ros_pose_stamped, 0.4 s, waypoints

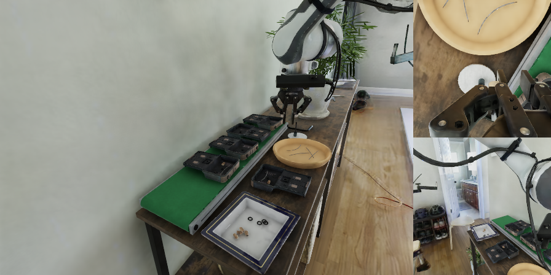R 592 -312 89, 3 -4 -100, 92 39 1, 24. Camera 380 463 390, 55 -73 -42, -82 -57 -7
pose: {position: {x: 0.5924, y: -0.3123, z: 0.0890}, orientation: {x: 0.552, y: 0.833, z: -0.011, w: 0.024}}
gripper: {position: 0.0241}

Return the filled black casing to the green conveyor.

pose: {position: {x: 0.5577, y: -0.1603, z: 0.0966}, orientation: {x: 0.175, y: 0.982, z: -0.015, w: 0.073}}
gripper: {position: 0.0237}
